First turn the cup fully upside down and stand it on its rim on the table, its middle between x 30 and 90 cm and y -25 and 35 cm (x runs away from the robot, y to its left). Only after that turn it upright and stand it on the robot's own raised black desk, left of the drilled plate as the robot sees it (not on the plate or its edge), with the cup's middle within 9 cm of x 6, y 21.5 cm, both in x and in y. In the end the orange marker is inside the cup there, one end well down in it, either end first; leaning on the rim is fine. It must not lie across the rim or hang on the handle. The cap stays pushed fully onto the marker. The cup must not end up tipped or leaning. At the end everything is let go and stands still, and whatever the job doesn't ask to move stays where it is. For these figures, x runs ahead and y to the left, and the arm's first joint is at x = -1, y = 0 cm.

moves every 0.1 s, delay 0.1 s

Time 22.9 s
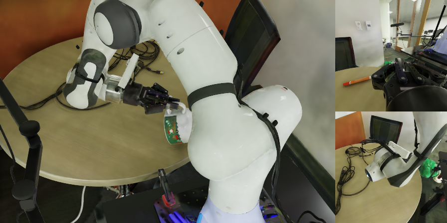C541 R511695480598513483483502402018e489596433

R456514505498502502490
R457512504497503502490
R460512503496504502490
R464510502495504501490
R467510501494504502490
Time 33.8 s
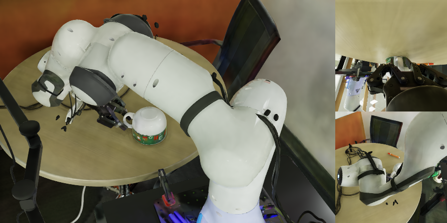C541 R471728490575563481524500597050e473615422

hold
hold
hold
hold
hold
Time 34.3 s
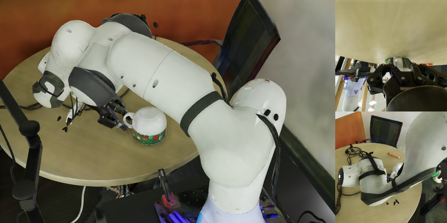C541 R471728491575564483523500597050e472614421

hold
hold
hold
R500501501500501500460
R499501501500501500460
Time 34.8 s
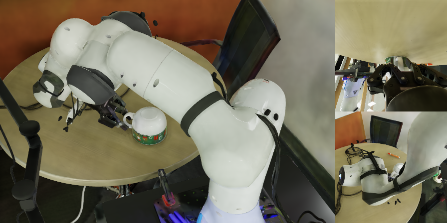C541 R472728490575564483522500598049e472613420

R499501501500501499460
R499501501500500499463
R499501501500500499473
R499501501500500499482
R499501501500500499482
